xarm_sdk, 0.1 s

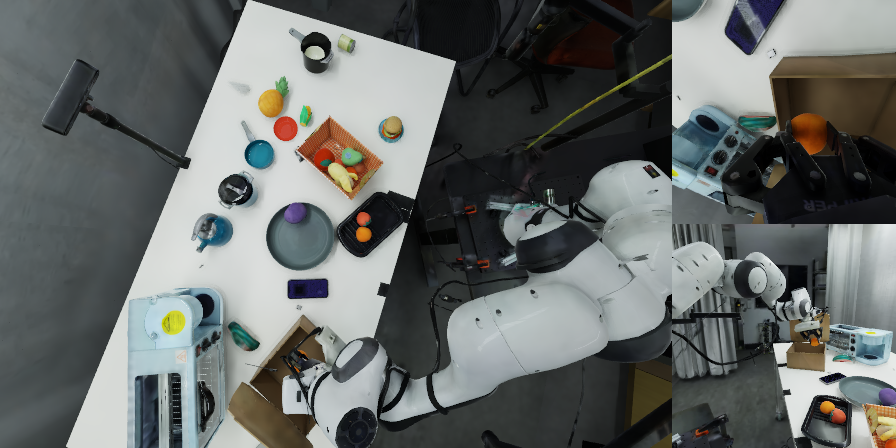R 825 246 173, 41 3 -91, -53 82 -21, 47. Camera 668 -52 886, -2 -10 -99, -98 18 0
arm.set_servo_cartesian([825.1, 246.1, 173.1, -166.8, 20.6, -142.4])
arm.set_gripper_position(449)

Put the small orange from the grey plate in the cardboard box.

arm.set_servo_cartesian([830.1, 262.1, 131.2, -164.8, 20.9, -138.2])
arm.set_gripper_position(62)
